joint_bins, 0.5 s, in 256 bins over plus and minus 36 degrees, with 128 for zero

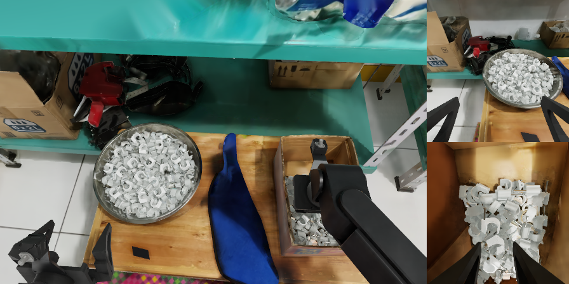R joints -52 23 64 -63 -64 -32 72, 548 -186 55, 10 5 -99, 3 -100 -5, 38. L joints -3 -6 2 113 5 1 -42, 437 238 165, 93 2 -38, 2 -100 -1, 99. Camera 340 -21 711, 46 6 -89, 8 -100 -3

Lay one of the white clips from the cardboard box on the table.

129 126 128 133 127 131 125 93 128 128 128 128 128 128 128 253
